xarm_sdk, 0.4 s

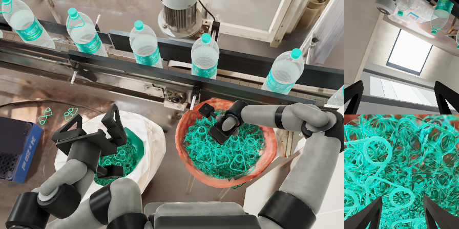R 349 -120 48, 9 10 -99, 71 -71 -1, 51. L 235 212 536, 94 -7 -34, -6 93 -37, 89. Camera -20 50 1138, 38 0 -92, -3 -100 -2
right.set_servo_cartesian([348.8, -119.8, 48.0, -179.4, -7.8, 44.8])
right.set_gripper_position(481)
left.set_servo_cartesian([235.5, 212.0, 536.3, -132.1, 59.7, -132.5])
left.set_gripper_position(839)

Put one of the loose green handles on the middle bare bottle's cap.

right.set_servo_cartesian([347.9, -117.2, 37.9, -179.2, -7.6, 44.8])
right.set_gripper_position(470)
